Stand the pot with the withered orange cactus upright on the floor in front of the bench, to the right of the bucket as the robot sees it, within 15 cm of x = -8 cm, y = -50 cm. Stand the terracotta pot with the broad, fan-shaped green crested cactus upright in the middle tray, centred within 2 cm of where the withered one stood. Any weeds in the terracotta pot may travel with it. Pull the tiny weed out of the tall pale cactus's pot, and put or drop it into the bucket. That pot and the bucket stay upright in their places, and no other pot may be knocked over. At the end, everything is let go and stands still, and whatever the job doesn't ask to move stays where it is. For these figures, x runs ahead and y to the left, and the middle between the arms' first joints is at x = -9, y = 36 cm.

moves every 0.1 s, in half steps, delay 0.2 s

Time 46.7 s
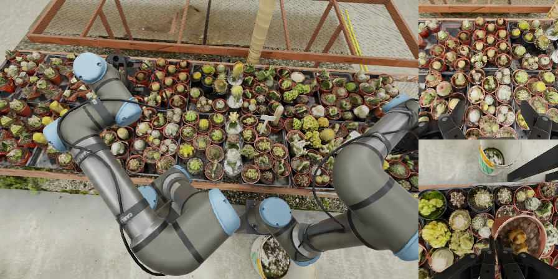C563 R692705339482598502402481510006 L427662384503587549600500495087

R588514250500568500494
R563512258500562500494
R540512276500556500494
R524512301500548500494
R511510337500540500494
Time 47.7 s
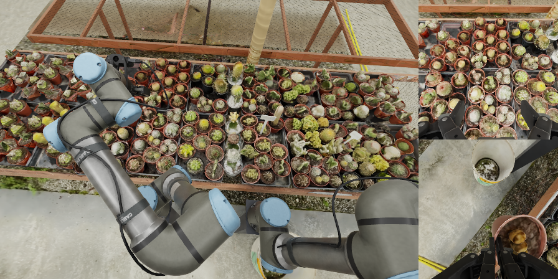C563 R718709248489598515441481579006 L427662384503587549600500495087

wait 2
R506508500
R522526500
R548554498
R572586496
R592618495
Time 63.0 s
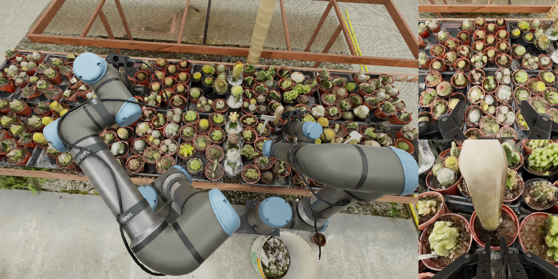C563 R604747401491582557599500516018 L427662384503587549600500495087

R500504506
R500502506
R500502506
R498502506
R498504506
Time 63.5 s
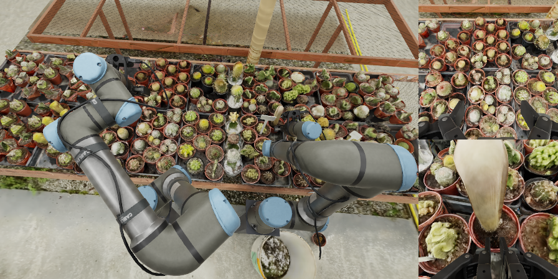C563 R604748401491582557599500516018 L427662384503587549600500495087

R498504504
R500504504
R500502504
R500502506
R500502506
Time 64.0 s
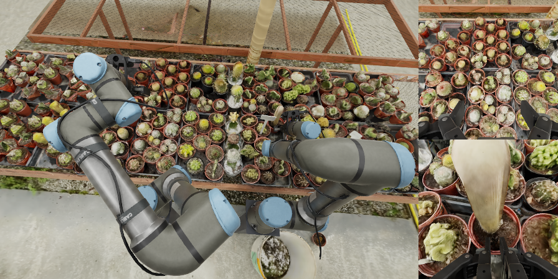C563 R604749402491582557599500516018 L427662384503587549600500495087

R500502506
R500502502500500500482
R500500502500500500482
R500498500500500500483
R500498500500500500495
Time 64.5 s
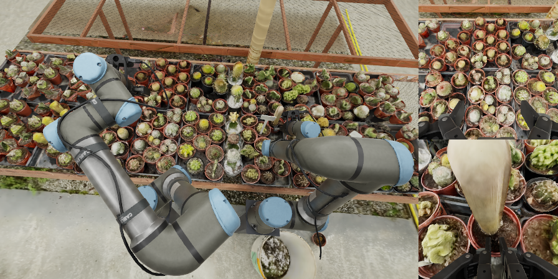C563 R604750403491582557599500516011 L427662384503587549600500495087

R500498502500500500495
R500500502500500500495
R502484496
R503468490
R507450481
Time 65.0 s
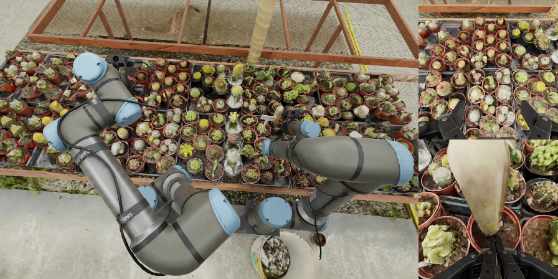C563 R604750403491582557599500516005 L427662384503587549600500495087

R510448479
R521432466
R533420455
R542406445
R546406442
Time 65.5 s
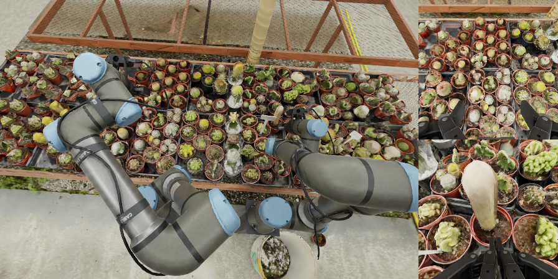C563 R607738398491582556599500516005 L427662384503587549600500495087

R545404440
R545404440
R545404440
R546406442
R536422453
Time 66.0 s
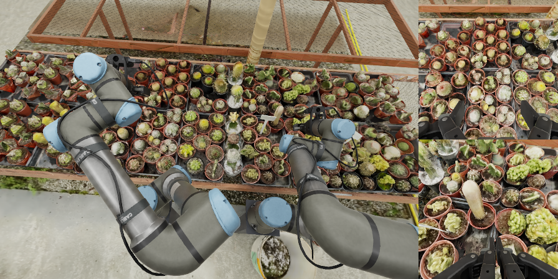C563 R617717385491582556599500516005 L427662384503587549600500495087

R527440464
R515468481
R507486491
hold
hold
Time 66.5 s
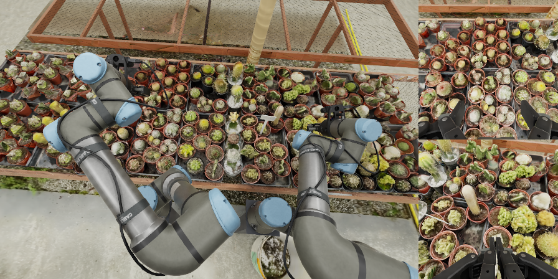C563 R623704376491582557599500516005 L427662384503587549600500495087

hold
R506502496498502500495
R523506484496510502495
R549512462491522507495
R577518440487536511495
R597524414483546513495
R610530391479556516495
R616532364478566520495
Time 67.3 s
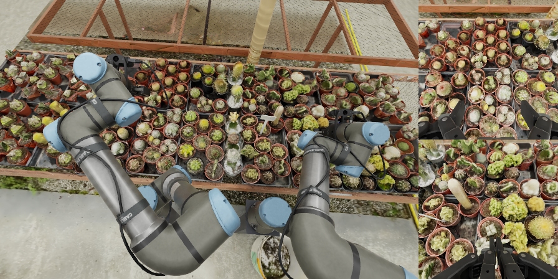C563 R633706369495585553600505501005 L427662384503587549600500495087

R614534340476574524495
R606534315476580526495
R590534294476584528495
R569532278476588532495
R544530270477590534495
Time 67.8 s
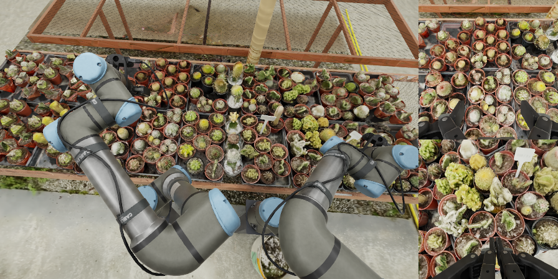C563 R657713335504593536583517447005 L427662384503587549600500495087

R517526266479592536495
R492522268481592536495
R464518278483590535495
R441512294485586535495
R423508312489582535495
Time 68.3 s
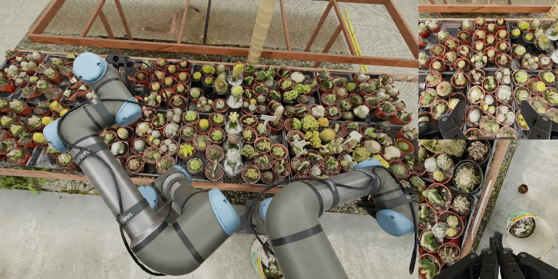C563 R663720283497598519523519405005 L427662384503587549600500495087

R412504332491578533495
R406504357492570531495
R408500383494562527495
R414498407496554524495
R426496430498544520495
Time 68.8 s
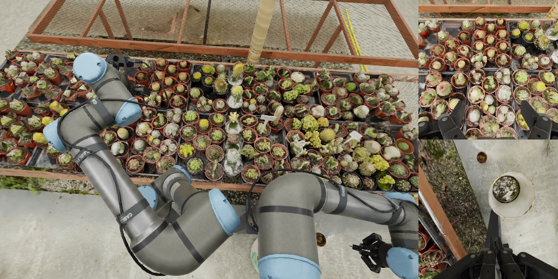C563 R645721244482597517460508409005 L427662384503587549600500495087

R444498450497532514495
R466498471499518508495
R485498487498508504495
R496498496
hold
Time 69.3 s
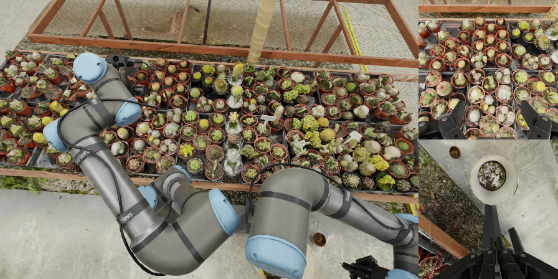C563 R632721231475595521436500423005 L427662384503587549600500495087

hold
hold
R500500500500500500539
R500500500500500500539
R500500500500500500538
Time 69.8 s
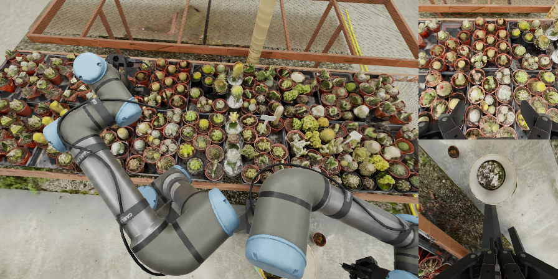C563 R632721231475595521436500423005 L427662384503587549600500495087

R500500500500500500525
R500500500500500500511
hold
hold
hold
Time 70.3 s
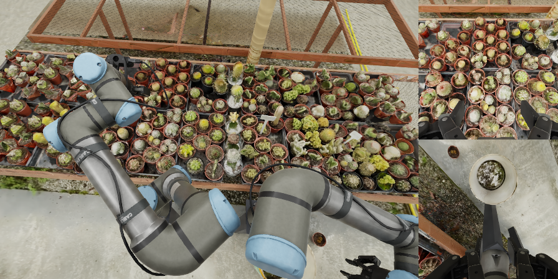C563 R632721231475595521436500423044 L427662384503587549600500495087

hold
hold
hold
R504498502
R523496506
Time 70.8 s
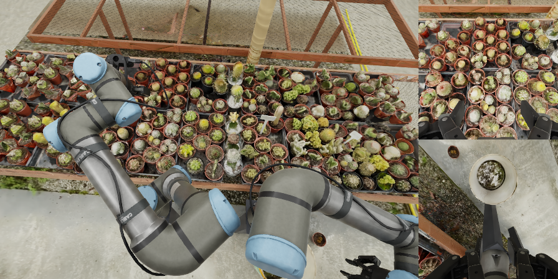C563 R632721231475595521436500423044 L427662384503587549600500495087

R547492516496498500500
R576488528494494498500
R602484540490492499500
R625482556490492497500
R645480581488492497500
R657480608488490495500
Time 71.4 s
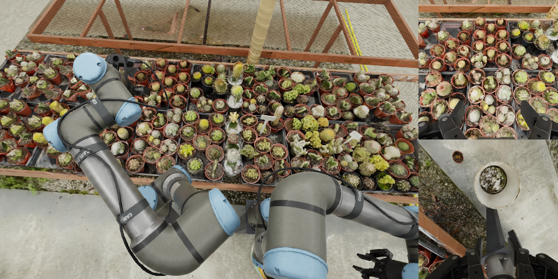C563 R646718237475595516439497421044 L427662384503587549600500495087

R668480639485490493500
R668482673487488491500
R665484710487488489500
R650486745489488489500
R631492782489488487500
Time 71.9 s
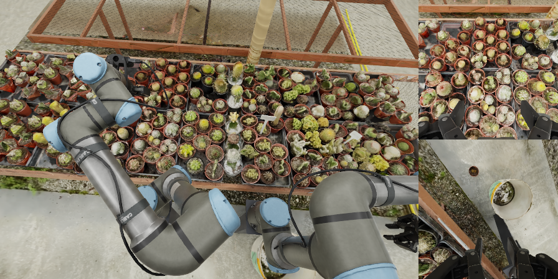C563 R682714266479598504445491417044 L427662384503587549600500495087

R575496691493492493500
R555500712495492490500
R536502752497492488500
R531502732499492488500
R503506737499492490500
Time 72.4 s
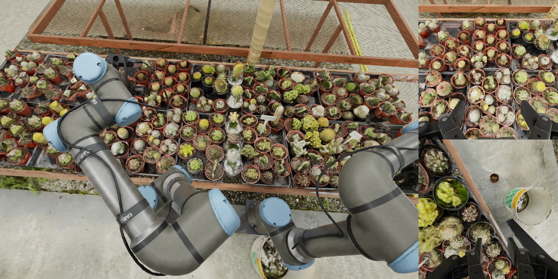C563 R705712317487599497450490414044 L427662384503587549600500495087

R473510771501492490500
R474508749501492490500
R441514745503494492500
R407516766503492490500
R413514742503492492500
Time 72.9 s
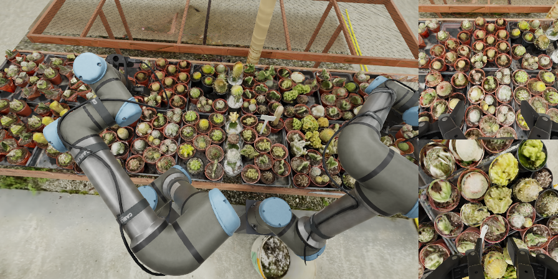C563 R703714374495600496455494411044 L427662384503587549600500495087

R388518726505492492500
R352520734507494493500
R361518714506494494500
R347522689506494496500
R318524687508494495500
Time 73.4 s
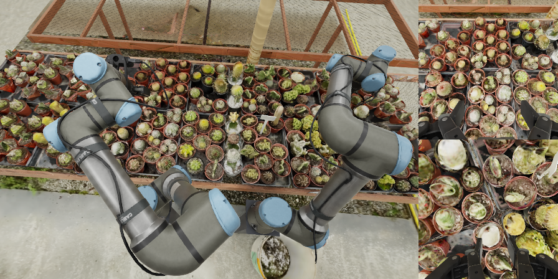C563 R677717430502600500460501408044 L427662384503587549600500495087

R335520670508494495500
R331522644508494497500
R314524635508494499500
R329520622508494499500
R341520597506496500500
